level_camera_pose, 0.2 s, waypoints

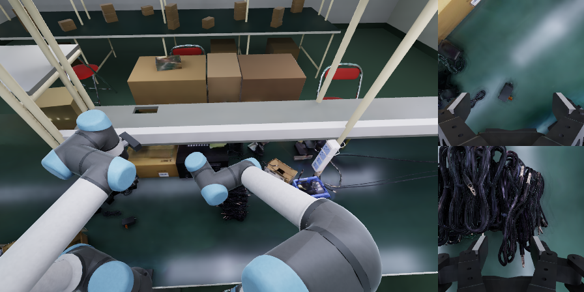R 2 830 419, 31 95 1, 1 0 -100, 46. L -355 650 418, 0 100 1, 78 1 -63, 85. Camera 967, 0 75 66, 100 0 0
R501708355531595501501500400046 L411663355500600501578501437085

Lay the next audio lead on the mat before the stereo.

R501710355531595500501500400046
